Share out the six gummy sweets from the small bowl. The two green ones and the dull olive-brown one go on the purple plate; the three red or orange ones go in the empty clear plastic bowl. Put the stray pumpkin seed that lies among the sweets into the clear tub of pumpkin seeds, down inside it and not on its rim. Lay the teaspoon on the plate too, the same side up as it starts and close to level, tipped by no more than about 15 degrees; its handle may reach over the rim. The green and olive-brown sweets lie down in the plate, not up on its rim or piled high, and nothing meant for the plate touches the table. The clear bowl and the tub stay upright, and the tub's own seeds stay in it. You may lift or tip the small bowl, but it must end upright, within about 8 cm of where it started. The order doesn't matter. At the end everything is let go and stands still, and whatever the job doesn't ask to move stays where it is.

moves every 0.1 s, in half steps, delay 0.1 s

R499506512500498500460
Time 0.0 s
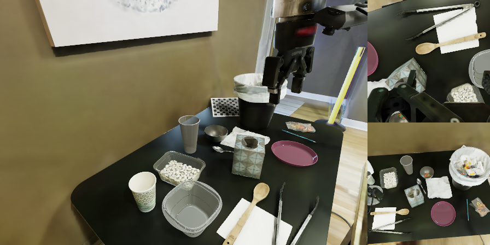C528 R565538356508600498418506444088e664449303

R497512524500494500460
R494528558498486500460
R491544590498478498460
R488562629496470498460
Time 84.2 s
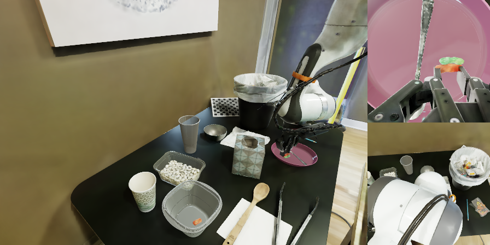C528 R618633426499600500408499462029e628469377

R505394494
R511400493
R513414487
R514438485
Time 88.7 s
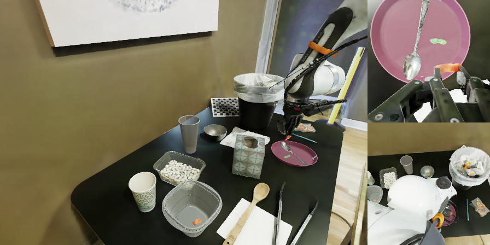C528 R611605425501600500414501448029e634452354

R380388377498404502490
R369422366498392502490
R367448365498386502490
R369470370498386500490
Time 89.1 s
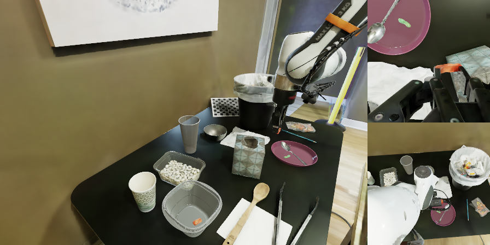C528 R589591409499600501450500414029e638447340

R369484374496388500490
R368490378496396500490
R365492383496406500490
R359494389496420500490
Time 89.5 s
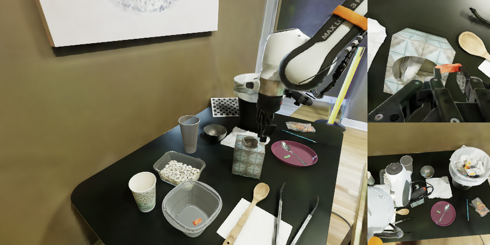C528 R571590393499600501496501400029e636446335

R352498392496432498490
R349502392494448497490
R346506393494460497490
R346510397494470495490
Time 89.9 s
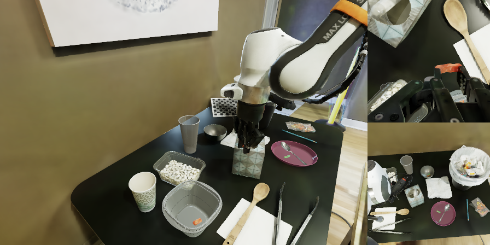C528 R549589375498600501529502404029e629448334

R344514399496476496490
R344526399496480496490
R344536399496480496490
R355562408497484494490
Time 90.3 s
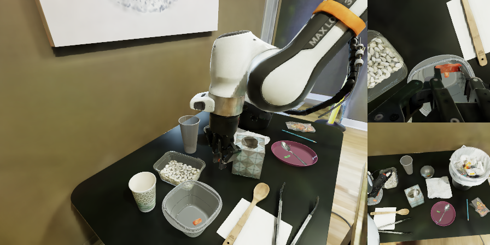C528 R526589358498600500543501410029e618452336

R366582418499486494490
R401612445499490494490
R433634469498494496490
R461636492
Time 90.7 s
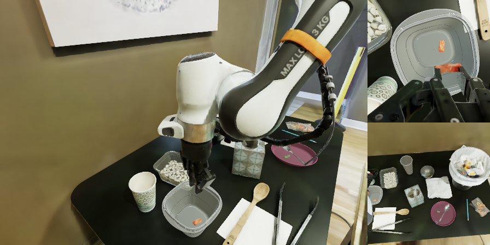C528 R509602344500600499550499414029e601462339

R473632505
R481606510
R483584508
R483558504
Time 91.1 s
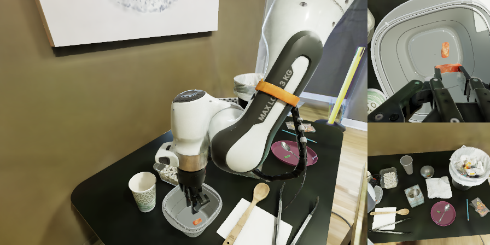C528 R508620345501600498550498414029e590472342

R483542504
R485530505
R485522505
R487518505
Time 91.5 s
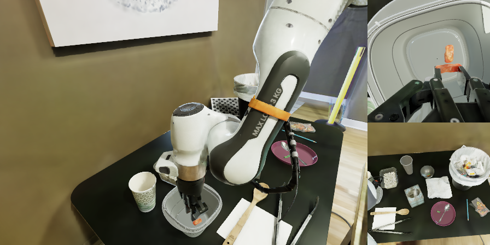C528 R507625345501600498550498414029e587476343

R489514505
R489512505
R491510505
R491508505502500500514
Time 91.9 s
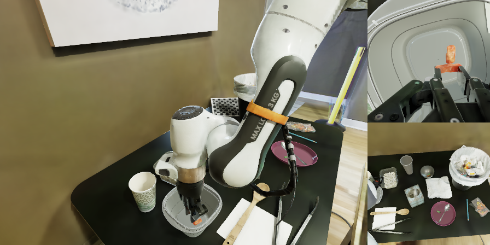C528 R507627345501600498550498414029e586477343

R491506505502500500513
R491504505502500500513
R494504503502500500507
R494502503
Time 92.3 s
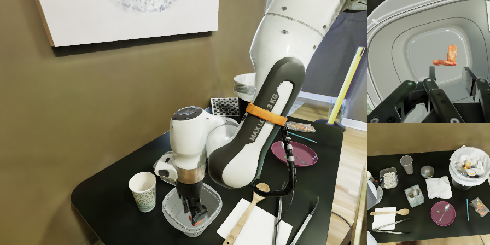C528 R506627345501600498550498414042e586478343

R496502504
R496502502
hold
hold
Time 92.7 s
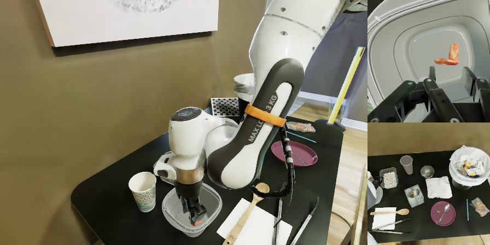C528 R505628345500600499551499414042e585478343

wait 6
R502484500
R502470500
R502428500
R506388501
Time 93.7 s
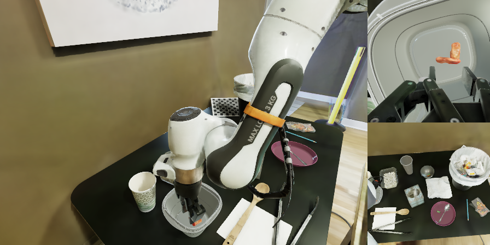C528 R505627345500600499550499414042e586478342

R512348505
R519322510498498498500
R541328547492488497500
R562344583490478495500
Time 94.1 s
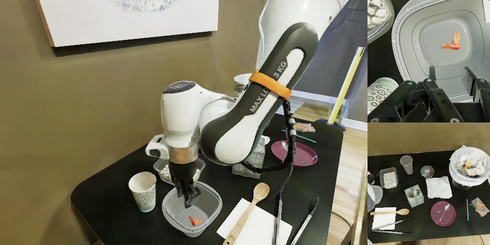C528 R502609348500600501550501414042e593470342

R579380625487468493500
R585412648485462492500
R586442656481458492475
R578460655481456494475
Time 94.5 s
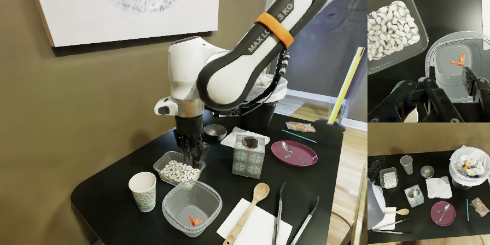C528 R510591368504600498561496421040e605461345

R568472654479456494478
R558478653478456496488
R550486654476454497500
R546496658474454499500
